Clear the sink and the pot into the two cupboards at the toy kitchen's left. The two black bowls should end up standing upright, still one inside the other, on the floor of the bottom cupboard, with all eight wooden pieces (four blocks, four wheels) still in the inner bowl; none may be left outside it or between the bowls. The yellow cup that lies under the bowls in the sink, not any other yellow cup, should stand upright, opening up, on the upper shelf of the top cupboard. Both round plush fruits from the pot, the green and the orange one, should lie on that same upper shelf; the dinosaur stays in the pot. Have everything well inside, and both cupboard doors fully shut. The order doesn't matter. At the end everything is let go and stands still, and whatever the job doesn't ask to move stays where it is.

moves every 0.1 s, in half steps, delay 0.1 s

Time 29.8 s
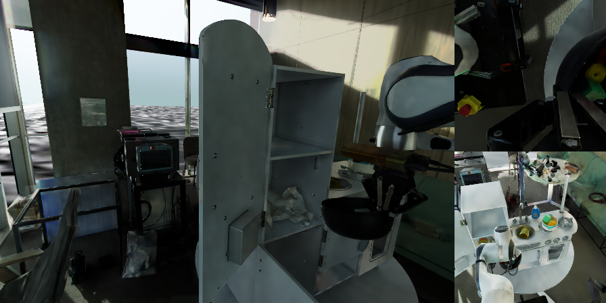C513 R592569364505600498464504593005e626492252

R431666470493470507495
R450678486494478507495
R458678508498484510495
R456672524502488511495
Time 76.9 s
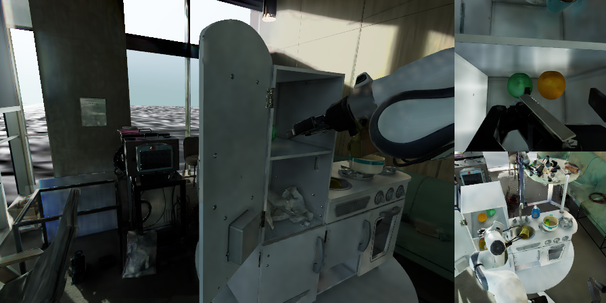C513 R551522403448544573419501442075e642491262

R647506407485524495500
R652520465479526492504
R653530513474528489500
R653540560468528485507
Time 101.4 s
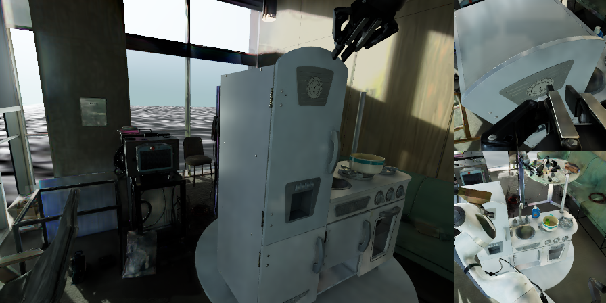C513 R564474386485563576599513508025e653492268

R526524452496498499526
R526524452496500501535
R526524452496500501527
R524524454496498501533
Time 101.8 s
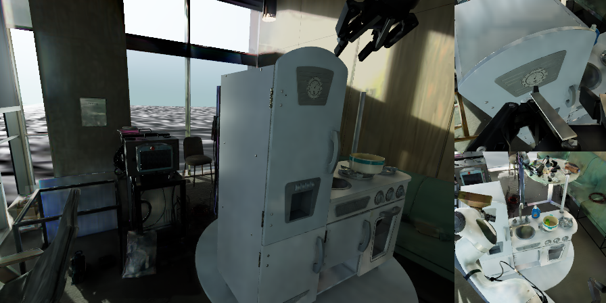C513 R566474381486563576599513508060e656495265

R524524454496498501524
R518522463496498501516
R512522472496498501507
R506522479494498501500
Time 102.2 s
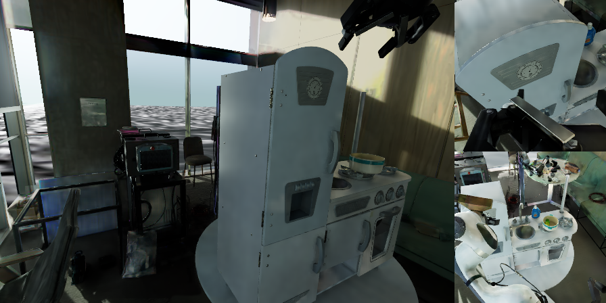C513 R569474377486562577599512508088e658497262

R503522484494498501500
R503522486493498503500
R503520486493498503500
R505516487
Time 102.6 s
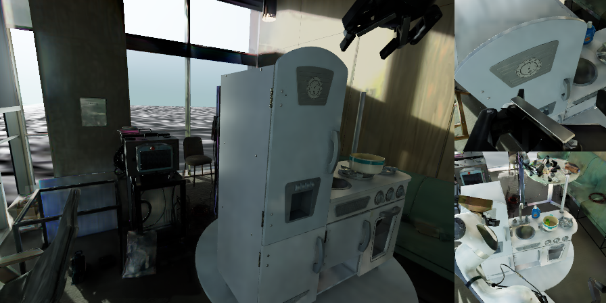C513 R569476376486563576599512508088e658498262

R504510491
R503506495
hold
hold
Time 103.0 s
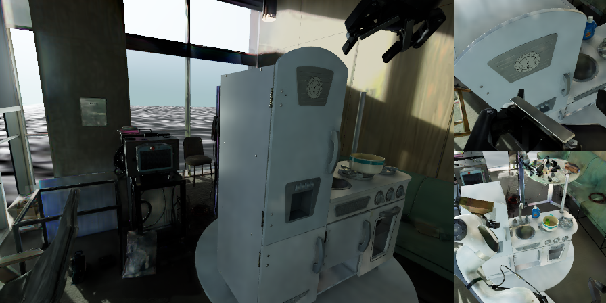C513 R570477375486564575599513508088e659499261

hold
hold
hold
hold
hold
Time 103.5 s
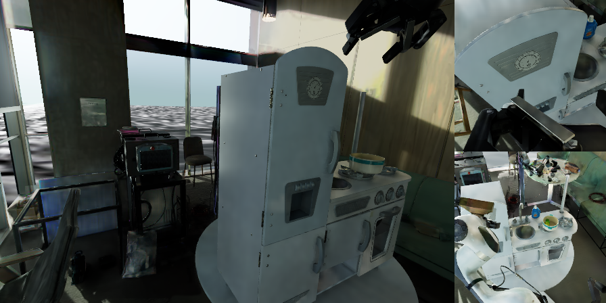C513 R570477374485564575599514508088e660499261

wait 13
R500496500
hold
hold
hold
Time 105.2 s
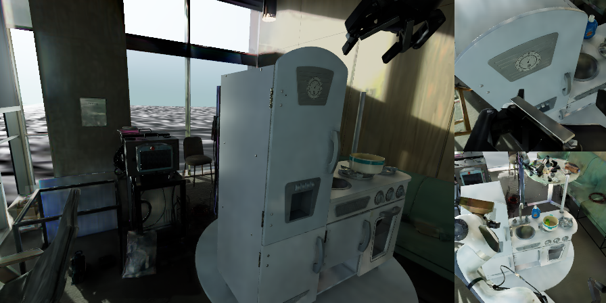C513 R570477375485565575599514508088e660499261

hold
hold
hold
hold
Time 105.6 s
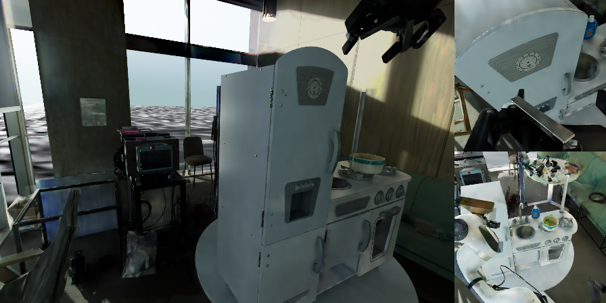C513 R570477375485565575599514508088e660499261

done
